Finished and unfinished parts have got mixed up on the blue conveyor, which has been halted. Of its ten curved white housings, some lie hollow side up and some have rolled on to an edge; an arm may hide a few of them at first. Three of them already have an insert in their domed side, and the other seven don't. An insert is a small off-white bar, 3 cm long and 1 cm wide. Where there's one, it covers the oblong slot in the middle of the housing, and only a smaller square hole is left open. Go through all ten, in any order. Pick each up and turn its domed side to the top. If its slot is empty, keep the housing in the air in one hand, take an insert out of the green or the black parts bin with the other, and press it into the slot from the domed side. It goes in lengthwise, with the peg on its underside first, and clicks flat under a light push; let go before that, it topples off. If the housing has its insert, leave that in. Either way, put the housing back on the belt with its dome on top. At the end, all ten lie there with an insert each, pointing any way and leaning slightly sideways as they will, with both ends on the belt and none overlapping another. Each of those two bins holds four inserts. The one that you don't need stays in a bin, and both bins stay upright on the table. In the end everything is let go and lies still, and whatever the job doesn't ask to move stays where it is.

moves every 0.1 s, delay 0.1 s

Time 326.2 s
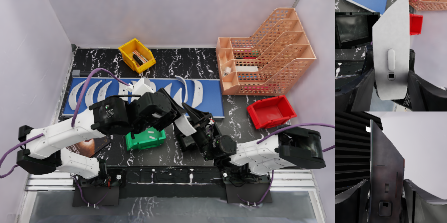C561 R516656341450470581433572485048 L517654334548560564564426521045

L499499501500499500460
hold
hold
R501499500500501500518
R501499500500501500518
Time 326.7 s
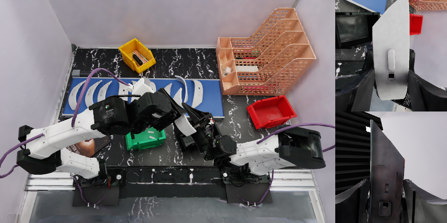C561 R516656341450470581433572485048 L517654334548560564564426521045

R501499501500501500518
hold
hold
hold
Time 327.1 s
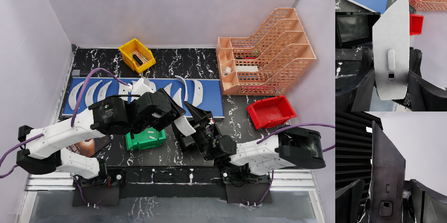C561 R516656342450470581432572485065 L516653334548561564564427522045

hold
R504503499499501500500
R508506498498502500500
R515512496499502498500
R521515492500501497500
